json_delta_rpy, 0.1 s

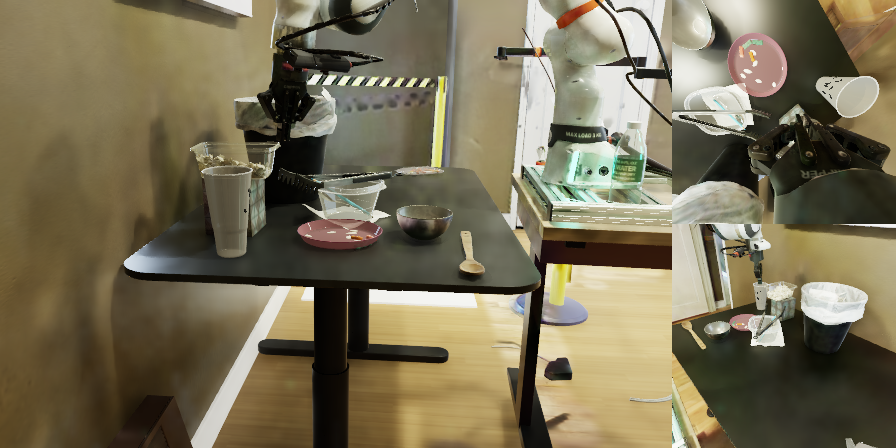R 651 311 231, 14 -2 -99, 68 73 8, 10. Camera 328 1552 388, 16 -95 -27, -99 -17 0

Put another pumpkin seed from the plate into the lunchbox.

{"arm": {"position": {"x": 12.2, "y": -3.8, "z": 1.4}, "rotation": {"roll": -0.1, "pitch": -0.4, "yaw": 2.1}, "grip": 0.00}}
